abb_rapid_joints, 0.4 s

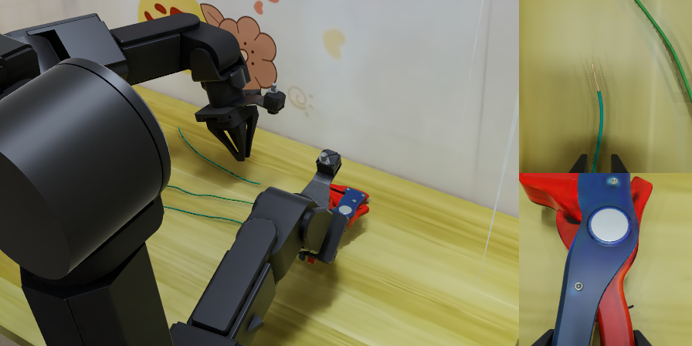R joints -6 3 9 -101 -4 -4 62, 458 -154 43, 70 9 -71, 10 -99 -2, 37. L joints 57 -5 -36 36 28 -72 -67, 553 59 54, -2 -31 -95, -100 -5 4, 12. Camera -268 -568 736, 66 48 -57, 58 -81 0
T_ROB_R: MoveAbsJ [-6.1,3.0,8.6,-101.2,-4.3,-4.2,61.9], vmax, fine, tool0;
T_ROB_R: g_MoveTo 36.7;
T_ROB_L: MoveAbsJ [57.0,-5.5,-35.6,35.5,28.5,-72.3,-67.3], vmax, fine, tool0;
T_ROB_L: g_MoveTo 11.8;

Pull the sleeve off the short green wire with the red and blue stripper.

T_ROB_R: MoveAbsJ [-18.4,14.6,11.6,-86.2,-21.4,17.3,57.1], vmax, fine, tool0;
T_ROB_R: g_MoveTo 0.0;
T_ROB_L: MoveAbsJ [58.3,-6.0,-36.9,36.2,29.6,-71.8,-67.2], vmax, fine, tool0;
T_ROB_L: g_MoveTo 12.2;
